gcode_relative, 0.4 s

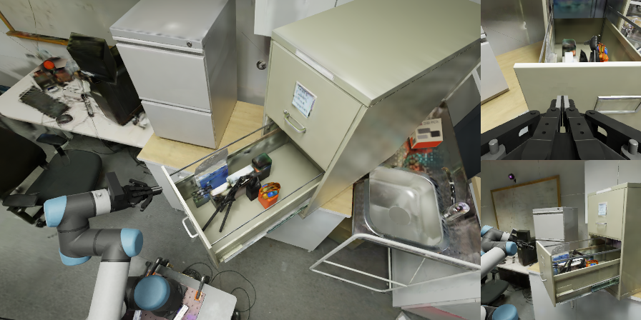R 280 57 405, 70 -51 -49, -59 -81 0, 1. Camera 20 -354 1150, 53 20 -82, 35 -94 0

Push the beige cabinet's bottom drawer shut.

G91 G1 X14.3 Y-10.7 Z0.1 A0.0 B0.0 C0.0 S0.0
